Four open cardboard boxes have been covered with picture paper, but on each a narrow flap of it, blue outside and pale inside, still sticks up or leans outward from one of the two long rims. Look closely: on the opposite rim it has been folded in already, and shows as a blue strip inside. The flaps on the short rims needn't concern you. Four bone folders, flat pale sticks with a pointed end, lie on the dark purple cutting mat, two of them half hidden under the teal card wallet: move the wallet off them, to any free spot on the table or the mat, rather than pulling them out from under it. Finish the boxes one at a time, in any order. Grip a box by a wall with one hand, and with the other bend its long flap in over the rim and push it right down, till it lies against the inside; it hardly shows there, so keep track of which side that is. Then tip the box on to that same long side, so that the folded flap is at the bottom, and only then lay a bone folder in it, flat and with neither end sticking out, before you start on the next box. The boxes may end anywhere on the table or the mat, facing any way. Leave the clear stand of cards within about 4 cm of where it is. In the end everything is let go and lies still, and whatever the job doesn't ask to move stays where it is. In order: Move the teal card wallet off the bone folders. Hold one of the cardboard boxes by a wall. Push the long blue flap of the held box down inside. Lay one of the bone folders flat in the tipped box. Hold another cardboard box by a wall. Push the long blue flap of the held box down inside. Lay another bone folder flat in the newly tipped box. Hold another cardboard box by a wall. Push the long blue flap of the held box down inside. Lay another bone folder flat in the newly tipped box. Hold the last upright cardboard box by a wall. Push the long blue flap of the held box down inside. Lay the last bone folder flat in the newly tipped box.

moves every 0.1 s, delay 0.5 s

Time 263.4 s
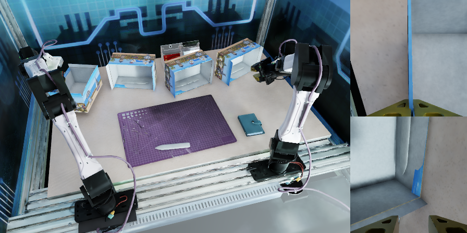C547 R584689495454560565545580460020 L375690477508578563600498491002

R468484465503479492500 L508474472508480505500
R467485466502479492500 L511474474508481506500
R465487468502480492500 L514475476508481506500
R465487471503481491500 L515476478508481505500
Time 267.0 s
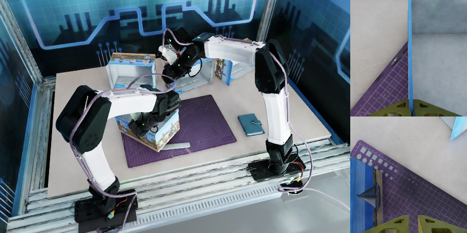C547 R487674460447582521560519578007 L460691413451579536557498582002

R495507487499497496500 L493496500501500505500
R496508488499498496500 L496498501501500503500
R497509489499499496500
R497510489499499496500
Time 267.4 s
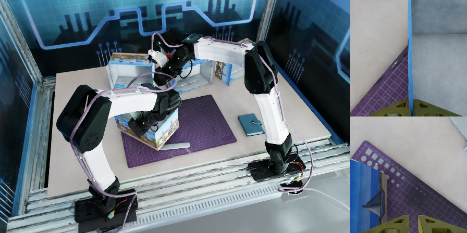C547 R481676459449584520556515582007 L460689413449578537556498583002

R496511489499500497500
R498511491498500497500
R499510494499500497500
R499507496
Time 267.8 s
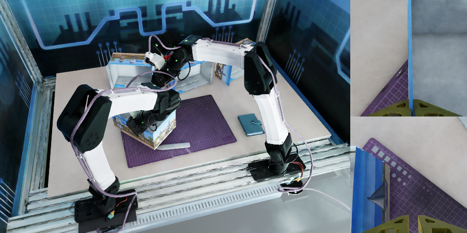C547 R479676456449584519554514583007 L458687413444574537556500583002

R499507497
R499507496
R499507496
R499506497
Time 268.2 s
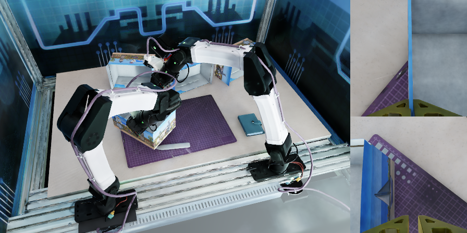C547 R478677454450585519554513583007 L457687413444574537556500583002

R500506498
R501505499
R501502500
hold
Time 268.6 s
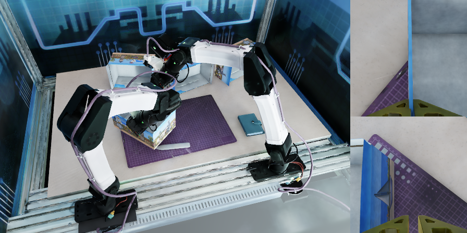C547 R478677454450585519554513583007 L457687413444574537556500583002

hold
R500500500499500500500
R499501500498501501500
R499501500498501501540
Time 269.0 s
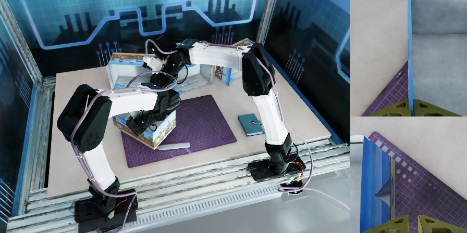C547 R477679453451585519554512583007 L457687413444574537556500583002

R499500500499500501540
R499499500499500502540
R498499499499499502540
R498499499499499502537
R498499499499499502517
R498499499
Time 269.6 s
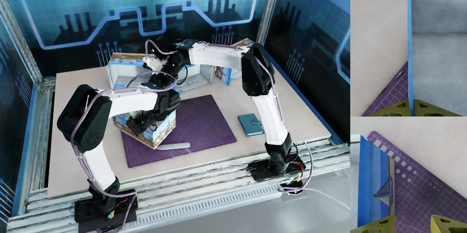C547 R478679453452586519555512583036 L457687413444574537556500583002

R498498499
R498498499
R498497500
R496497496500500501494
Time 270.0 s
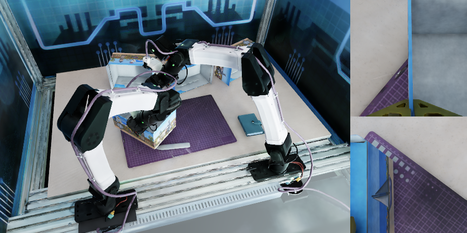C547 R478680454452586520555512582091 L458687414445574538556499583002

R494497492500500501494
R495497492500500501488
R493497490500500501488
R493497489500500500488
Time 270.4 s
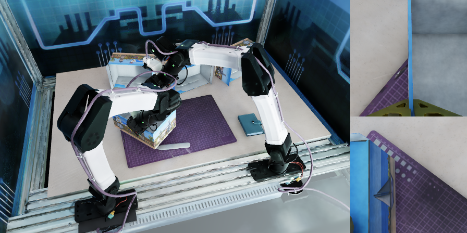C547 R477680453452586518555513583092 L458687414445574538556499583002

R494496489501500500488
R494496489501500500488
R494496490501500500488
R495496492502501500488
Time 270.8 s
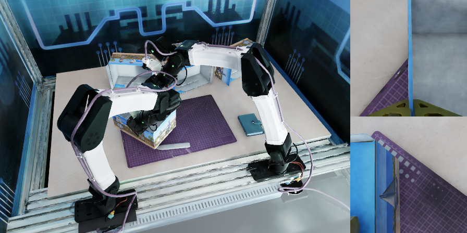C547 R476680452451585518555514583080 L458687414445574538556499583002

R496496494502501500488
R498496496502501499488
R500496499502501499488
R500496501502502499488
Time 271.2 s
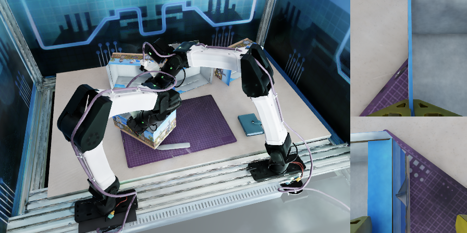C547 R474680449450585516554515583062 L458687414445574538556499583002

R501496501502502499488
R501496501503502499491
R501496501
R501497501
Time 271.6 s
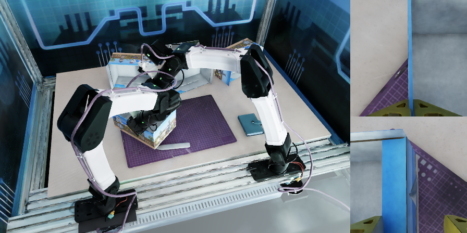C547 R473680446450585516553516583043 L458687414445574538556499583002

R501496502
R501497502
R501496501
R501496501
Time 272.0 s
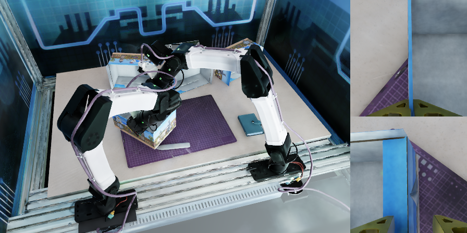C547 R473680446450585516554516583028 L458687414445574538556499583002

R500496500
R500496500
R500499500
R500502500
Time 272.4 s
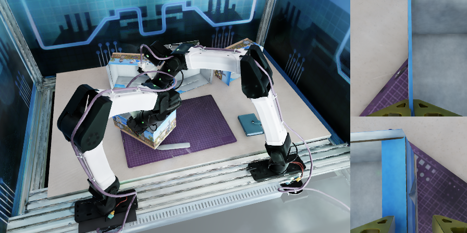C547 R473680446451585518554514583028 L458687414445574538556499583002

R500507500
R500511500
R500515500
R500516500
R500514500 L500498501
R500513499499500500494 L500497501
R498512497500500500494 L500497501
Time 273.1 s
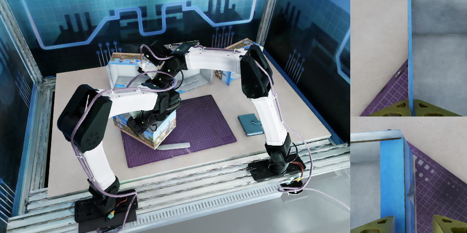C547 R473680447451585518555514583028 L458688413445574537556500583002

R497512496500500501492 L500497501
R497514496500500500495 L500497501
R497511497500500500489 L500497501
R497507499500500501490 L500497501
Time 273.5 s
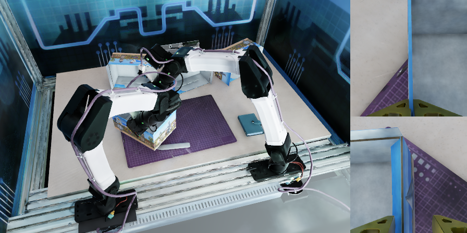C547 R473683446451585518555514583027 L458688413445575537556500583002

R498507500500500501492 L500497501
R499508502 L500497501
R500508503 L500498501
R501508503 L500498501
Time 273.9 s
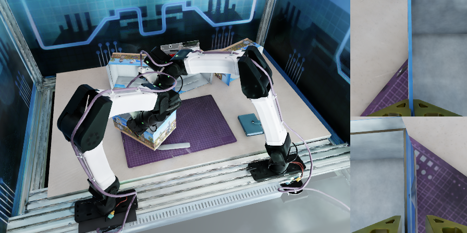C547 R473685445451586518554514583016 L458688413445575537556500583002

R501507503 L501498502
R501506502500500500515 L502498503
R502506502500500499515 L503498504
R502504503500500499509 L503499504
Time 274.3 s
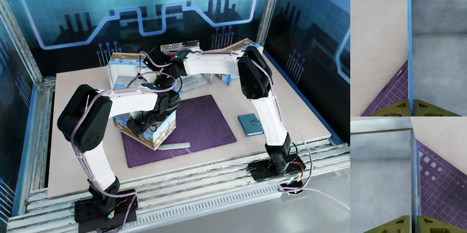C547 R472685444451585518554514583005 L458688413445575537556500583002

R500500503 L503500503
R500500503 L503501502
R500500502 L503501502
L502501501
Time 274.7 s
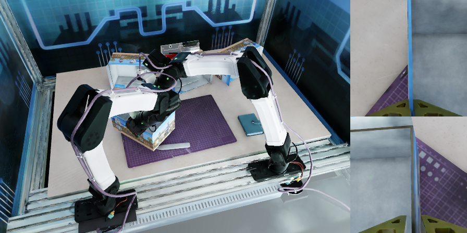C547 R471686443450585517553514583015 L457688413443574536555502583002

hold
hold
hold
hold
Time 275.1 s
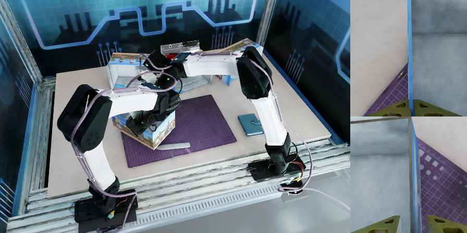C547 R472687444450585517554514583019 L457687413444574537555500583002

R500485501
R500469501
R502460500
R506458498499500498508
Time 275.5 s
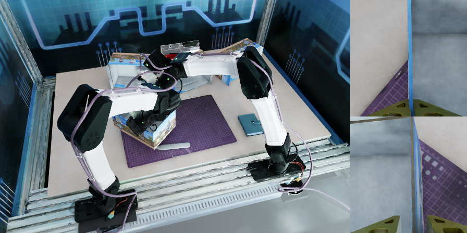C547 R472687444450585517554514583019 L458687414444574538555499583002

R511462495498500496508
R513467494497500494505
R521483506497500493500
R529501519496500492500
R530514521495499492500
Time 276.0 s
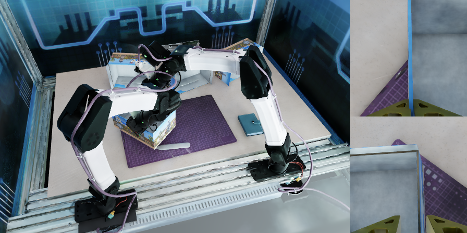C547 R469676446447582519553515583021 L458687414444574538555499583002

R533513521496503494500
R531508515497505496500
R534506513498507497500
R528498507499506499500
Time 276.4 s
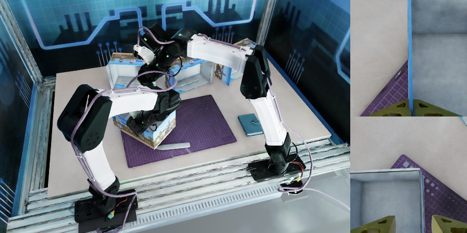C547 R470663448445581521554514583027 L458687414444574538555499583002

R532486507502508502506 L493496504496503503500
R536478507505509503506 L485491510493507505500
R543477508505511503500 L479487515490509507500
R533478508505510504500 L481488513493507506500
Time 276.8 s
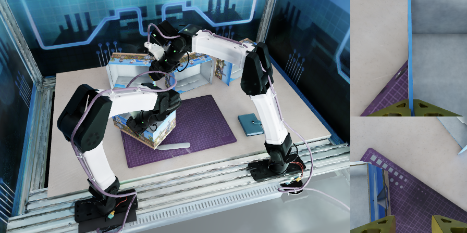C547 R480668459454585523561512579027 L458687414444574538555499583002

R534482506505510504500 L482486514493509506500
R536487502504510503500 L482486515493510507500
R543489501504511502500 L477483519492510509500
R534485502504509503500 L482485516495508507500
